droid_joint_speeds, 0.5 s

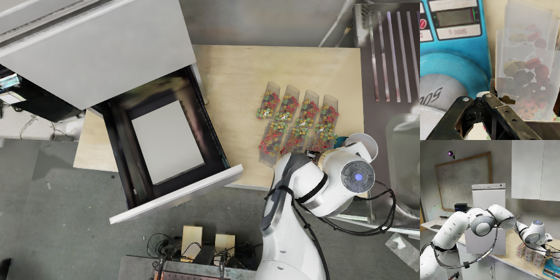R joints -50 41 10 -89 1 147 -27, 594 -506 92, 31 -11 -95, 31 95 -1, 60. Camera 438 -208 952, 24 12 -96, 3 -99 -11

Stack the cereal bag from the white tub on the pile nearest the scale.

[0.02, 0.00, -0.02, 0.00, 0.04, 0.00, -0.03, 0.31]
